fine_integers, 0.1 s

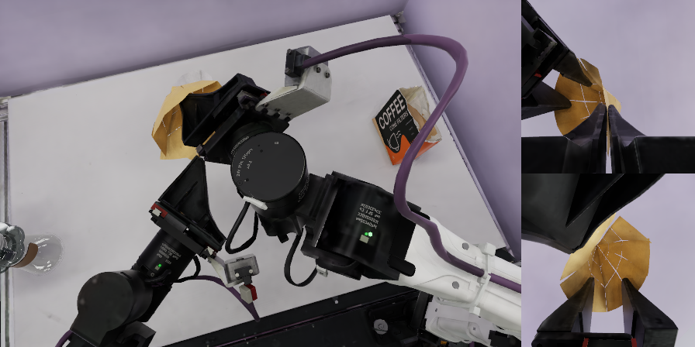R 367 13 415, 97 18 -15, -1 65 76, 33. L 306 38 356, 64 -76 8, 20 7 -98, 1. Camera 138 -3 781, 31 -8 -95, -25 -97 0
36689,1322,41532,6038,16783,7759,3305,30645,3815,35578,-4427,17245,-17419,72

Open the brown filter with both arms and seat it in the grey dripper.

36697,1302,41535,6035,16784,7764,432,30583,3744,35547,-4380,17289,-17455,0
